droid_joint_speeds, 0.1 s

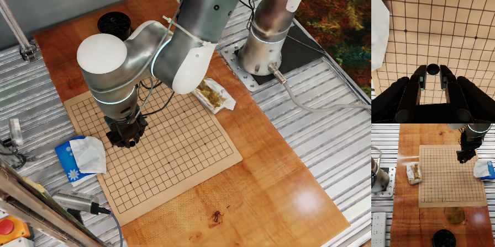R joints 27 -29 -5 112 4 50 103, 573 120 72, -1 0 -100, -99 -11 1, 19. Camera 637 556 991, -23 -40 -89, -88 47 2

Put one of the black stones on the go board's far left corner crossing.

[0.20, -0.34, 0.02, -0.36, 0.02, -0.02, 0.22, 1.00]
